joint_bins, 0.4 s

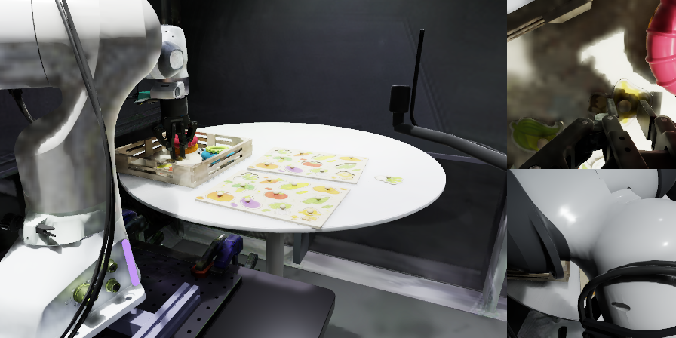R joints 41 44 -19 -102 22 140 130, 599 248 21, 0 -1 -100, 88 -48 1, 27. Camera -346 -408 371, 86 38 -33, 40 -92 0

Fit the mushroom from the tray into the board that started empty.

128 128 128 128 127 128 128 76
